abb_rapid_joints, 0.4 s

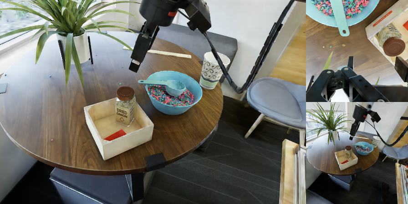R joints 18 7 -6 -104 4 128 -10, 649 158 167, 24 11 -96, -34 94 2, 68. Camera 422 517 419, 32 -67 -67, -85 -51 11
MoveAbsJ [18.3,7.3,-5.7,-104.2,4.3,128.0,-10.1], vmax, fine, tool0;
g_MoveTo 68.2;

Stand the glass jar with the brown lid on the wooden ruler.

MoveAbsJ [20.9,10.4,-4.2,-99.7,0.7,124.3,-3.6], vmax, fine, tool0;
g_MoveTo 67.6;
